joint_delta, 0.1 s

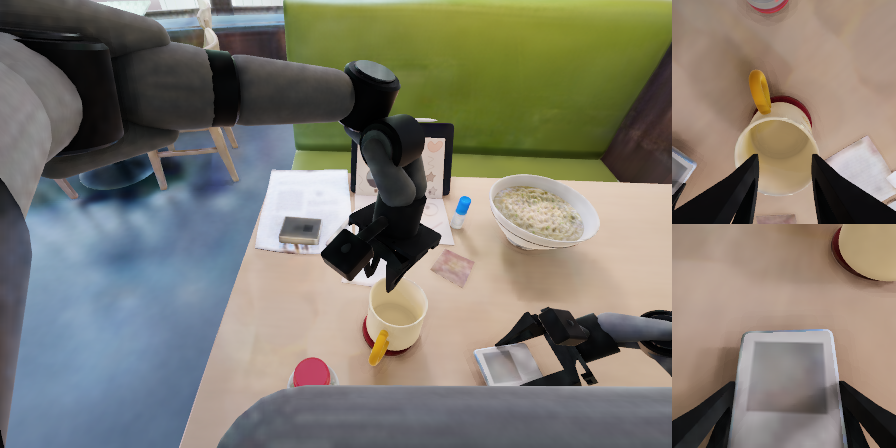R joints 56 65 46 -132 23 -14 -86, 269 -218 39, -11 78 -62, 99 15 2, 63. L joints -77 24 -77 -95 -20 -73 -75, 335 -4 179, -18 10 -98, 70 71 -5, 34. Torso joints 579. Base. Camera 64 60 565, 70 0 -72, 0 -100 0

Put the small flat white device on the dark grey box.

R477501506487522556495459 L500500500500500500500501 B500500499
